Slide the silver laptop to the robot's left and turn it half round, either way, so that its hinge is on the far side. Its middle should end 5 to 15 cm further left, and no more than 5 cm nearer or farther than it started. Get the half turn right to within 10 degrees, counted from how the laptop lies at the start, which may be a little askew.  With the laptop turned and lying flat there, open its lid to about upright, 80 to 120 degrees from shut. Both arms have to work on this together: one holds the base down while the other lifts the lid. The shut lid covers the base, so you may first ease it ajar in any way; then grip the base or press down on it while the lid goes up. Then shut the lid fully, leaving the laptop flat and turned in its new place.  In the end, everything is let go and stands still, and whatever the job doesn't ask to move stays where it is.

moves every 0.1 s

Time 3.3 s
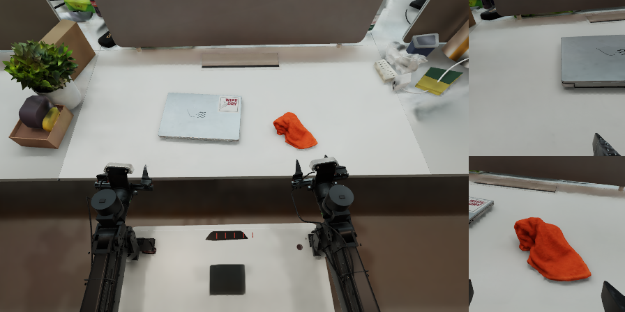C562 R562682345488516598599493514088 L416686342498522598599514499088

R496501506497500501500 L501500506498501499500
R492501512495499503500 L502501511495501497500
R483496525492499507495 L504496524492503494500
R476492535489499510495 L505490535490504491500
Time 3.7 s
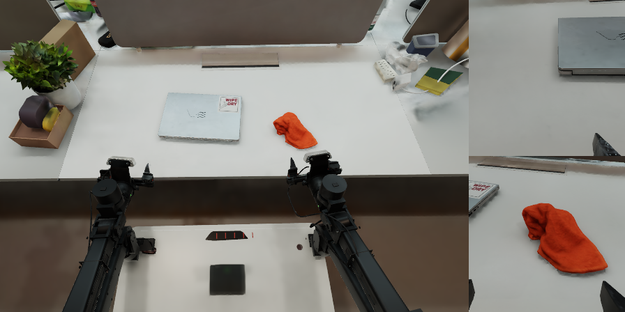C562 R557686350484530594599499517085 L416690347501536593599509495088

R468493548484499513492 L507490547485506487491
R463496555480499515495 L508492553482507485491
R457500560475498518492 L510496558477508483490
R453505560470497519494 L511501559473509482494
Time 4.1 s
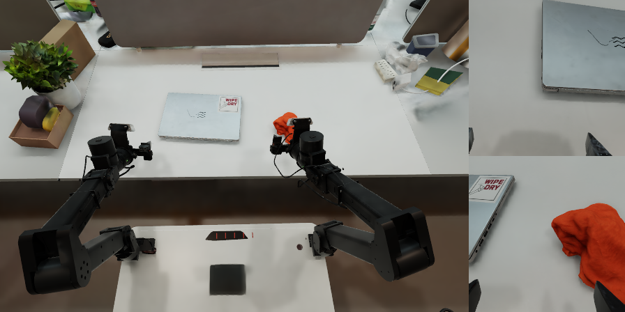C562 R542685372475554581597520516076 L418689369518558579598487487076

R451509558467496519491 L512505557470510481491
R451512556466495519494 L513507554468509481494
R453513551467495518492 L513508549468509482492
R456513547468496517494 L513508544469508483495
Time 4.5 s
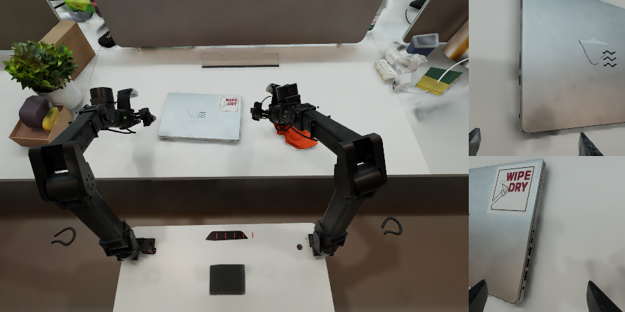C562 R522689397457574552589545508066 L421691393541576550591460487066

R461512538471497514494 L512508535473507485494
R466511531474497512500 L512507528476507487500
R475510519480497509500 L510505517481506490500
R482510510485498507500 L510505507485505493500
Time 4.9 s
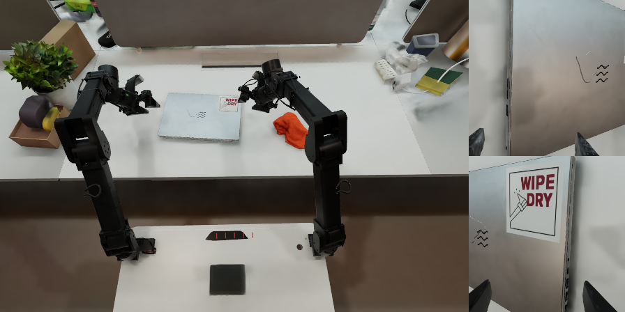C562 R510694410447580528582557496062 L423695406555579526583445494062

R489510502491498504500 L510506499490503496500
R493511498494498502500 L508509496494502497500
R495513497497498501500 L507512496496502498500
R494514497498498501500 L506514498498503498500
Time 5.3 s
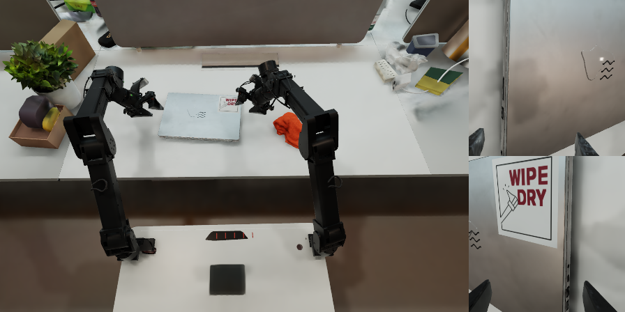C562 R508699410445581522582557492062 L425699406557580519582443496062

R495512498 L505512499499502499500
R495509499 L504509499499502499500
R496502499 L503504499
R497499499 L502500499
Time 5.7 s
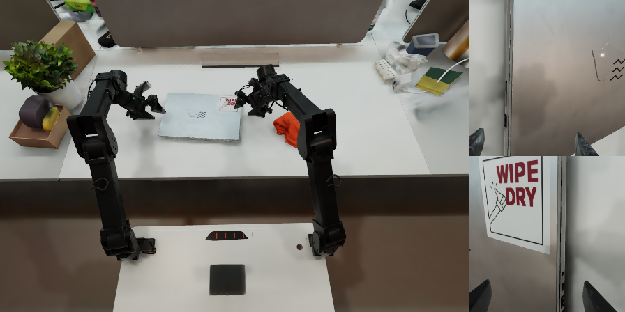C562 R507704410445581521582557492062 L426704405557580516582442496062

R498497498 L502497499
R498497498 L501497499
R498497498 L502497499
R498496499 L502497499
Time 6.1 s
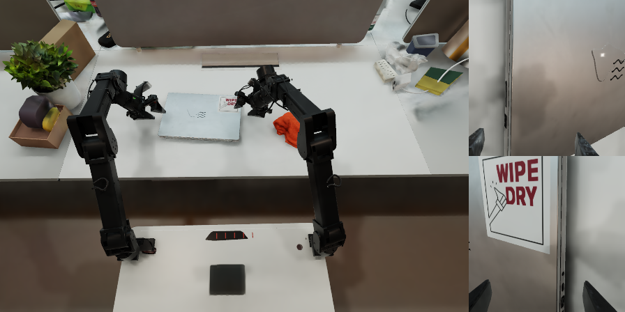C562 R507704410445581521582557492062 L427704405557580516582442495062

R499497499 L501497499
R499497499 L501498500
R499498499
R500498500
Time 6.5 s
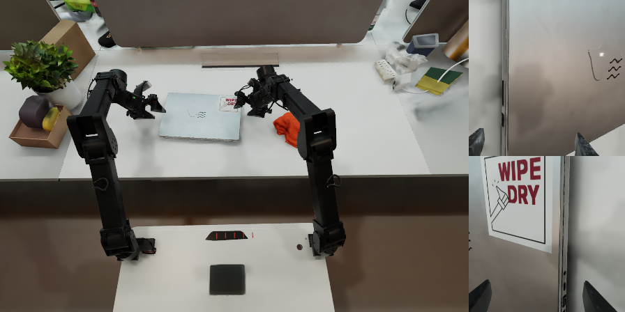C562 R506704410444581521581558493062 L427703405558580516581442495062

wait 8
R499503500 L500503500
R498506500 L501507499
R497513501499499500500 L501514500499501500500
R496519501 L501517501
R496525501 L502519501499501500500
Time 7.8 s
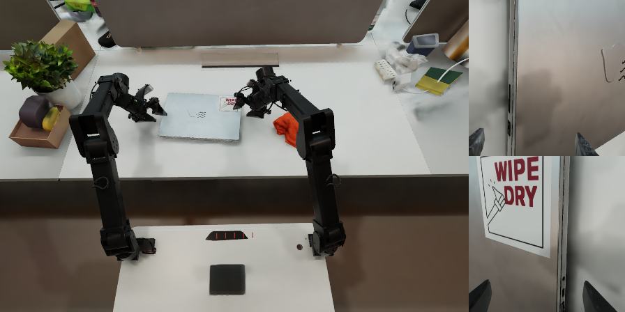C562 R506706410444580520581558493062 L427708405559580514581441495062

R495526501499499500500 L502519500499501500500
R496522501 L502516500
R497518500 L502512500499501500500
R498512499 L500509500
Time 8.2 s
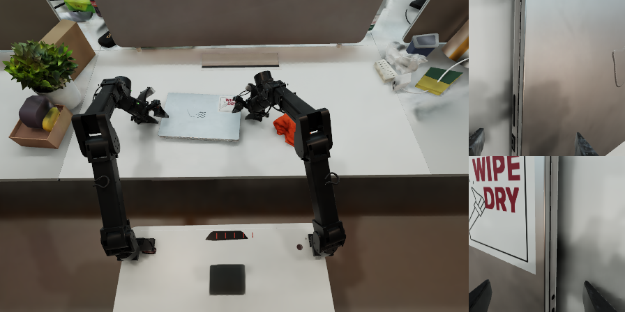C562 R504711411443580520581559494062 L428711406560579514580440495061

R499510499 L498509499
R500510498 L498509498498500503500
R500510498 L498509498498500503500
R500510498 L497509498498500503500
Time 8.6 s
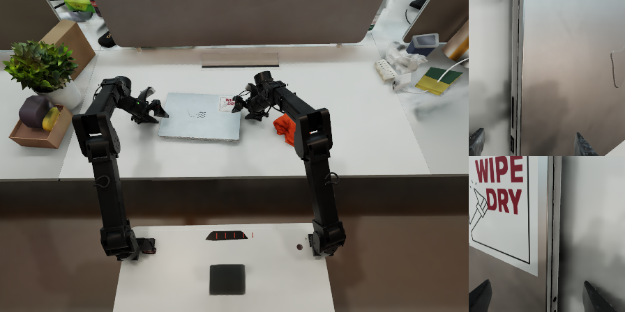C562 R504711411443580520580559495062 L428711406561578514579440495061

R500510498 L497509498499500503500
R500509498 L497509498499500503500
R501509497 L497509498499500503500
R501509497 L498508498499500503500
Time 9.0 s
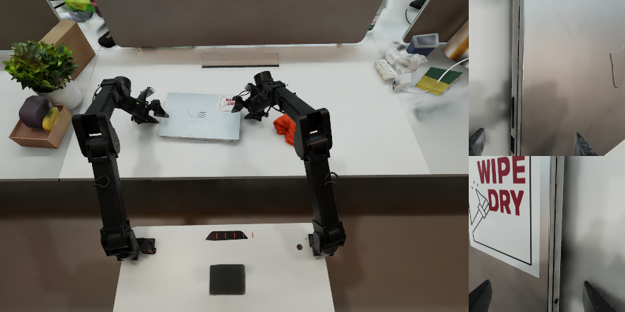C562 R504711411442579520580560495061 L428711406561578514579439495061

R501509497 L498508498499500503500
R502509497 L498508498498500503500
R502508497497500498500 L498508498498500504500
R498506498498501498500 L502506497498500504500
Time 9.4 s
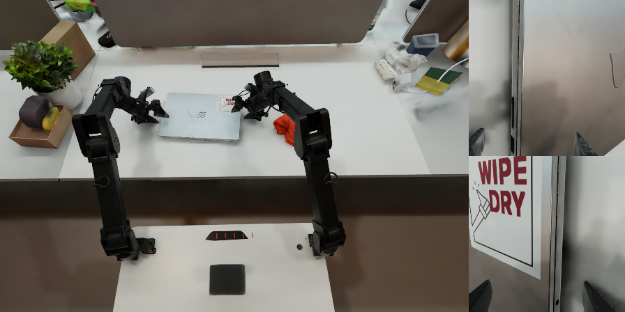C562 R504711411442579520580560495061 L428711406561578514579439495061

R494503497 L506503497498500503500
R489503498500502498500 L511503497498501503500
R486503498501502499500 L515504496497501503500
R478500492499499503500 L523500494497502498500
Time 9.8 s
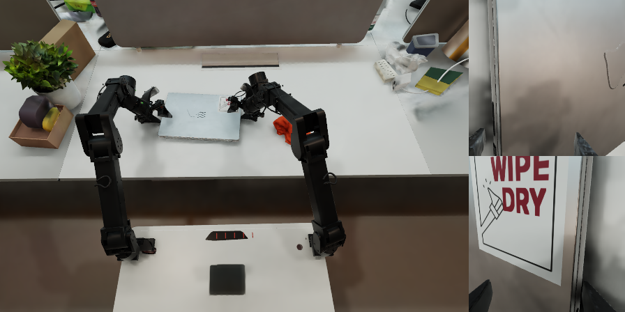C562 R500711411443579522580559495061 L432712406560579512580440494061

R471496485497495506500 L529496493498504493500
R462491480497491510500 L533491493499504489500
R453486476497488513500 L542486492499506486500
R452481478498488514500 L543482493499506485500
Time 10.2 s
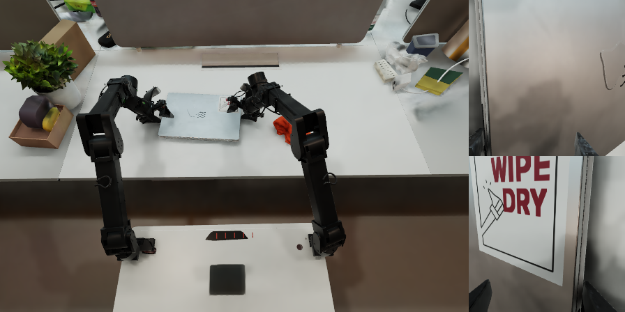C562 R499711411444580522581559495062 L433711406560579512580441494062

R451477479499488515500 L544479494500506484500
R450468479501487516500 L545471495502506483500
R449460480502487517500 L546464495503506482500
R449460479502485518500 L546463490500506482500
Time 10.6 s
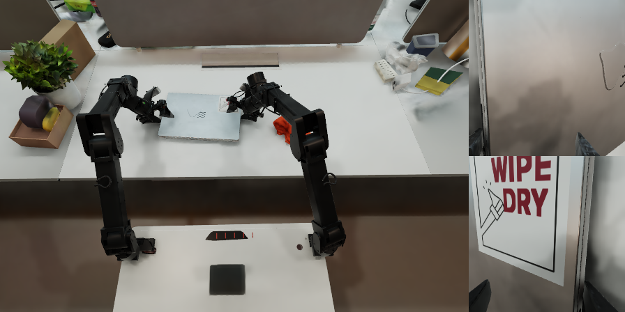C562 R499711411445580523581558495063 L433711406560579512580441494063

R449459477502483518500 L545463486498506482500
R449460474503479519500 L545464474498501481500
R448460472503476520500 L544464465499497481500
R447460470504472521500 L544463458501492481500
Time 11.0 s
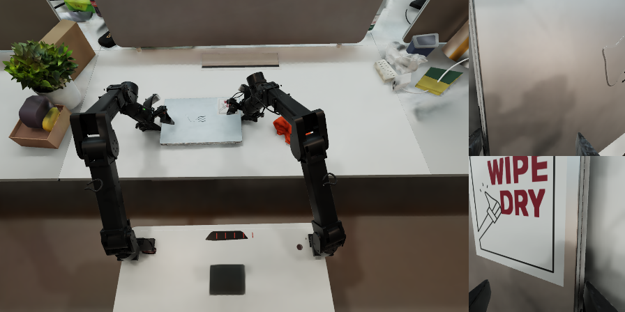C562 R499711408445581519583555502063 L435711394559580511581441504063

R446460469504470523500 L543463458504489482500
R445460469505470524500 L541463462507488483500
R445460468505470525500 L540464466509488484500
R445460467504470525500 L539465470510488484500
